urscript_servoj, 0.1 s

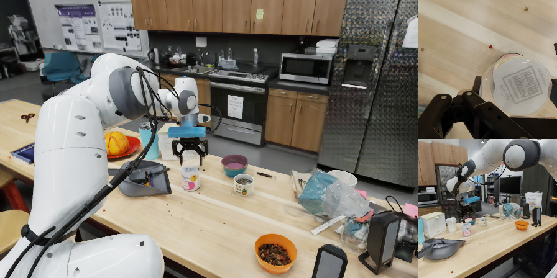R joints 41 39 -30 -84 17 111 -12, 644 191 116, -13 -9 -99, -33 94 -4, 77. Camera -152 -312 679, 80 42 -43, 45 -89 -3
servoj([0.7091, 0.6891, -0.5318, -1.4702, 0.2961, 1.9391, -0.2083])
rq_move(33)

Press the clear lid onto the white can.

servoj([0.6722, 0.7405, -0.5035, -1.3826, 0.3459, 1.9009, -0.1940])
rq_move(149)
